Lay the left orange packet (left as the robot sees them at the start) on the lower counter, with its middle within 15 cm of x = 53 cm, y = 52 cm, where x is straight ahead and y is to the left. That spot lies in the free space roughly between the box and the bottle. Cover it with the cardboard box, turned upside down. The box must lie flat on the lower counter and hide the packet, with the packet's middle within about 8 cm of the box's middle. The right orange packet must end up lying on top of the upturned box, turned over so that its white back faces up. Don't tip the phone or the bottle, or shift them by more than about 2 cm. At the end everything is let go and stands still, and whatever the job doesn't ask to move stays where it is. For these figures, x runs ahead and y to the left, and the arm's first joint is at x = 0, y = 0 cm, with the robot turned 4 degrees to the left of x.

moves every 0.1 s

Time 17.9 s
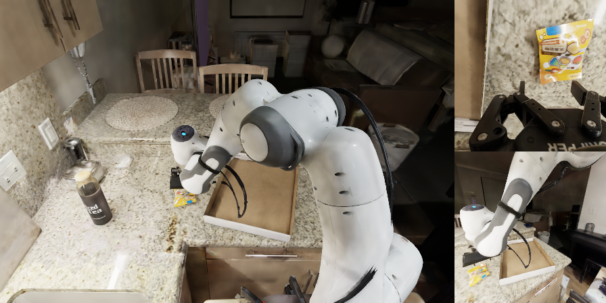C538 R464690440496594534400498494076e532562350

R544488498488511499489
R544491498487512500492
R539492497488511500492
R540490500487511500491
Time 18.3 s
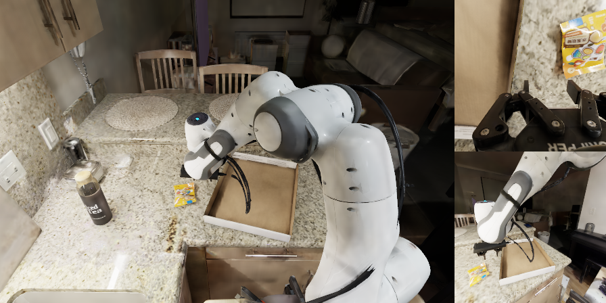C538 R477687442499598521400497507064e539560352

R539489501488511499492
R535489502488510499494
R525490501492508499500
R521492501493507499500
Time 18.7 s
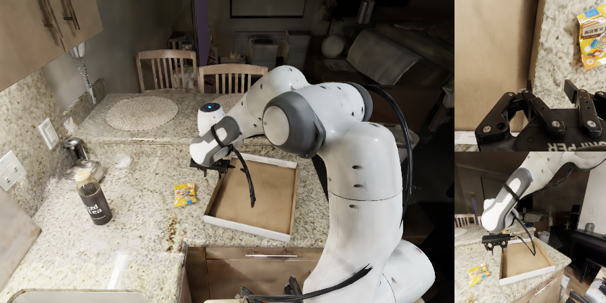C538 R487685444500599510401498517056e544559353

R518493499494506499500
R517493499494506499500
R516494500495505499500
R515494500495505499500
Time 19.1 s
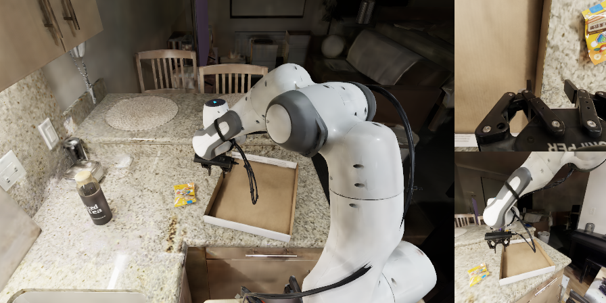C538 R491685445500600505402499522056e545559354

R512495499496504499500
R511495499496504499492
R510496500496504499492
R511496500496504499494
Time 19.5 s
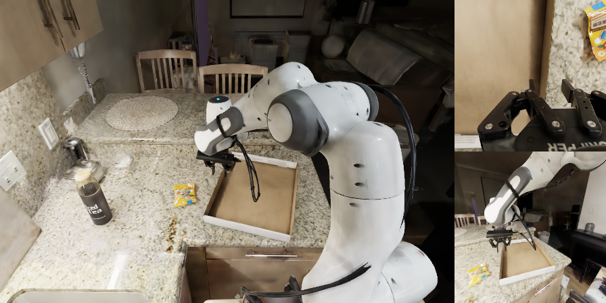C538 R494684445500600502403499524048e546559354

R509497500497503499500
R507498500498502499500
R504499499
R503499498
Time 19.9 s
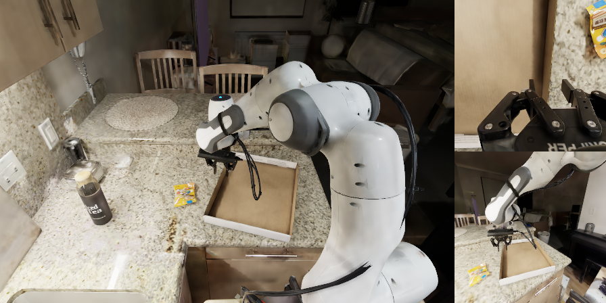C538 R495683445500600501403500525048e547559355

R502499498
R503499498
R503499499
R502499500
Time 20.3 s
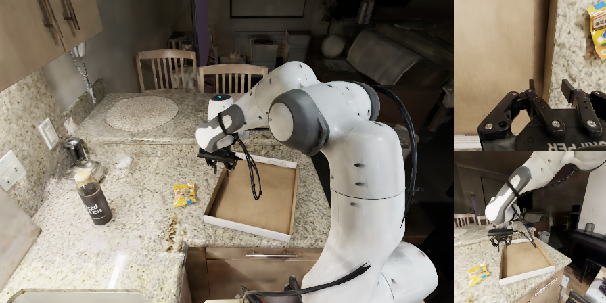C538 R496683445500600500403500525048e547559355

hold
hold
hold
hold
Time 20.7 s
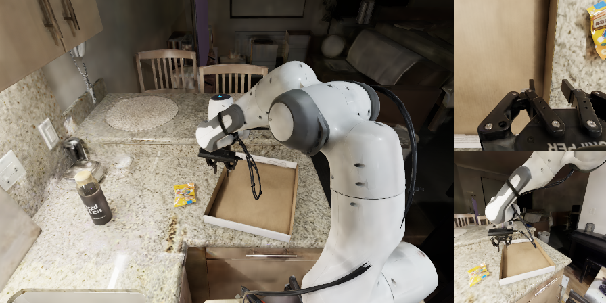C538 R496683445501600499403501526048e547559355

R500504500
R498507501
R497517502
R495526503
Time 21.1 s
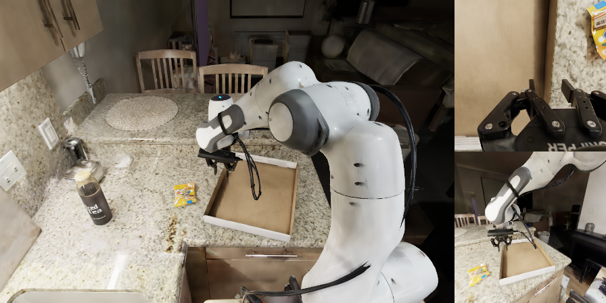C538 R496684444501600499404501527048e546559355

R494532504
R493532507
R493529508
R494524509
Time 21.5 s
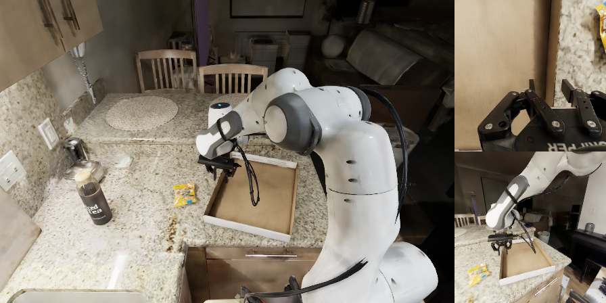C538 R495692444500600497404501527048e545563358

R495519509503500500500
R497516509503500500500
R498515508503499499500
R498514508503499499500
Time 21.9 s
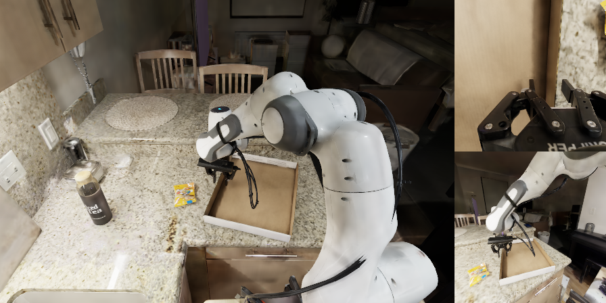C538 R495695444500600496404501528048e545565360

R498513507504499499500
R498511508504499499500
R498511507504499499500
R499509507504499499500
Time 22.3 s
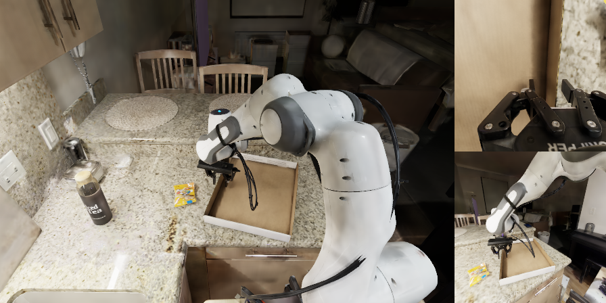C538 R494698444500600497404501528048e544566361

R499507507503499499500
R499506507503499499460
R499505507503499499460
R499505506503499499460
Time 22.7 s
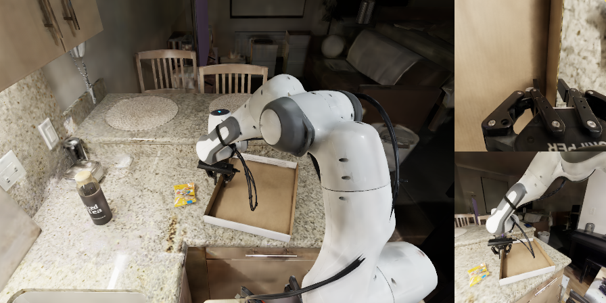C538 R494698445500600497404501528032e544566361

R499505506503499499464
R500505505503499499474
R500504504502499499483
R500502503502499499492
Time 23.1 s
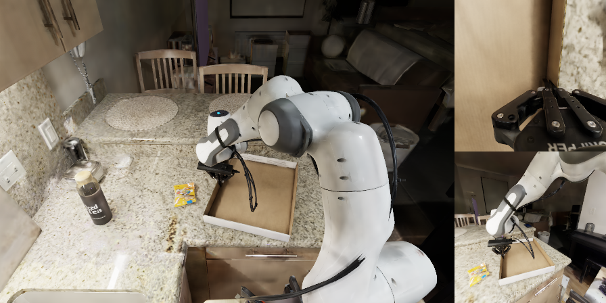C538 R494699446500600499404501527004e543567362

R500501502
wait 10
R500500496500499501496
R499498492500497501496
R497494483500493502497
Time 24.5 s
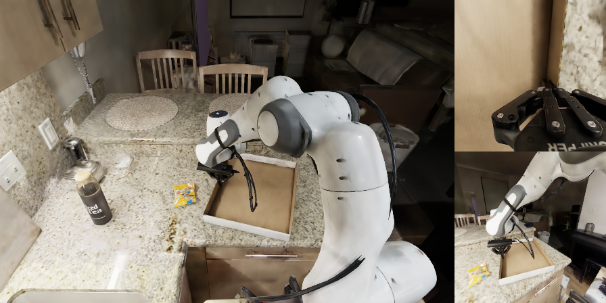C538 R494699446501600500404501526004e543567362

R495491473500489503497
R492484461500484504496
R490478450499481505496
R488465450499482508497
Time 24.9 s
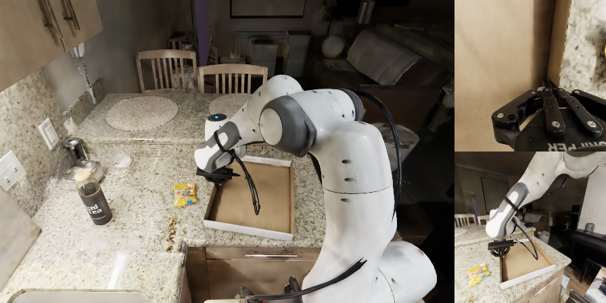C538 R490698439498600501401497513004e544563358

R488452456499484511496
R485436467499489516497
R483426475500492519496
R480419481500495521496
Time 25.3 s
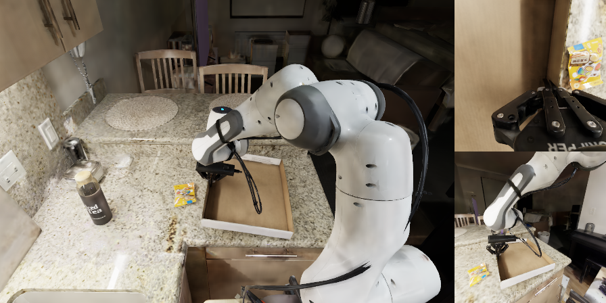C538 R483684433482598501402482504004e549556351

R477417484500497522497
R474418484500497523497
R471419483500497524497
R468421482499496524496
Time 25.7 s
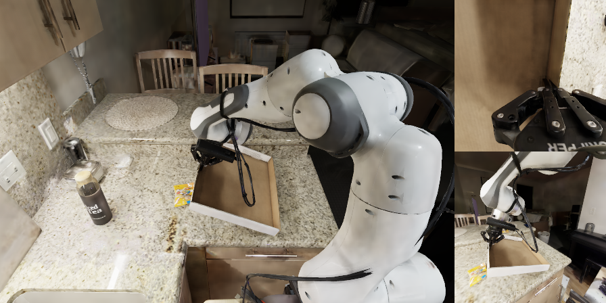C538 R473663434459591503409459503004e553549342

R465422482499496524496
R462423483499496525497
R458422486500496526497
R457425487500496526497
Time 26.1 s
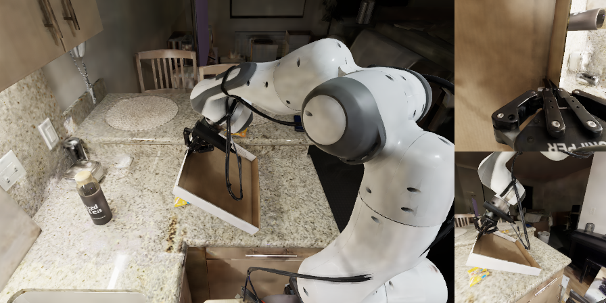C538 R464646433441580503420441504004e554546336

R457427488501496527496
R458434489501496528497
R459439489501496529496
R460445490501496529497
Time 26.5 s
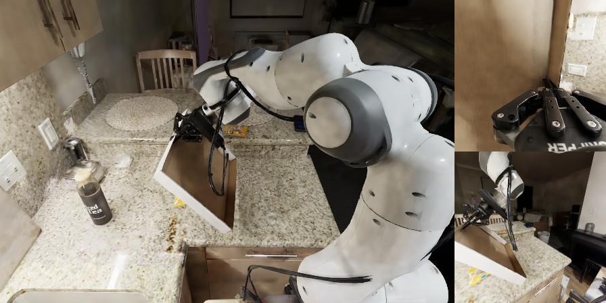C538 R451628432420561503440420504004e555545334

R460447491502496530497
R461450492502496530497
R462453494503496531497
R466459496503496532497
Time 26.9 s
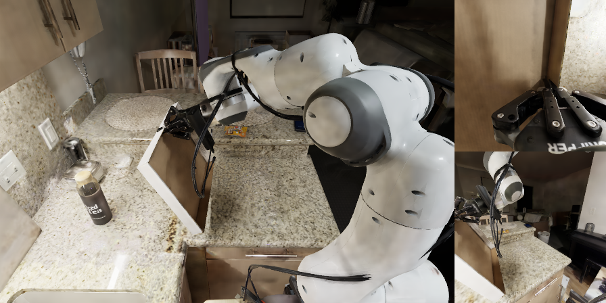C538 R442619430408538503462408503004e555546335

R470463497503497533497
R476470499503497533497
R481474500503498533497
R486479500503499533497
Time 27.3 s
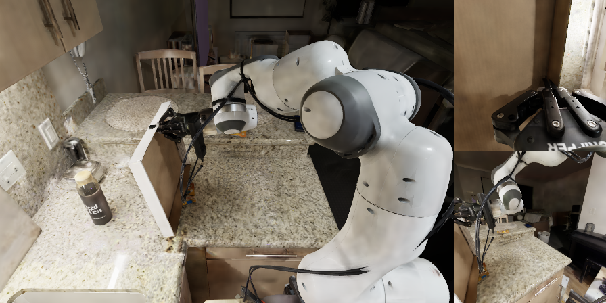C538 R436616430401512501488401503004e555549343

R490482501504499534497
R493487500504500533497
R496491501504501532497
R498494502503502527497
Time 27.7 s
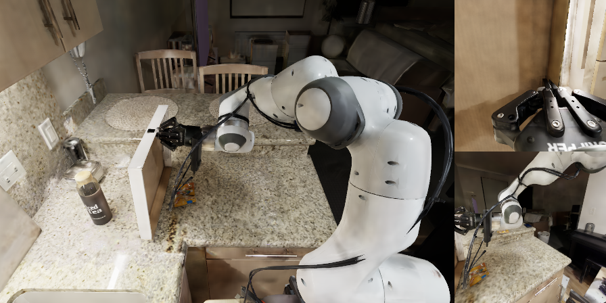C538 R434619429401490500510401502004e557555353

R499494503503502522496
R499492505502502518496
R498493505502502513496
R498495504502502509496
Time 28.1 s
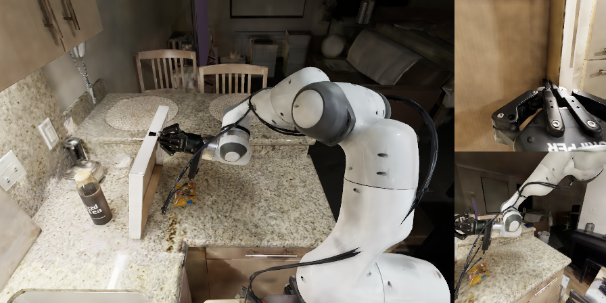C538 R434622429403474499526403502004e558562361

R498498504502503507496
R498500503502503506496
R498501502502503505496
R498503502502503504496
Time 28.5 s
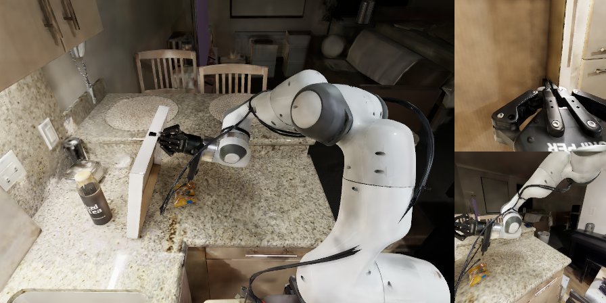C538 R434622430404471499529404501004e558563363

R498505502501503504496
R498505501501503503496
R498504501501503503496
R498504501501503502496
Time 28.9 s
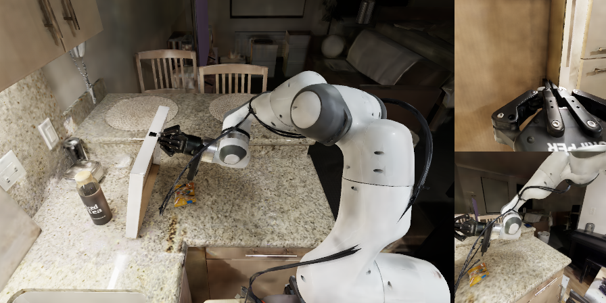C538 R435623430405470499530405501004e558564363

R497504501501503502496
R497504501502503502496
R497504501502503502496
R497504501502503502496
R497504501501503502496
R503505501501503500496
R509506501501503498496
R523510501501503493519
R537513500501503488519
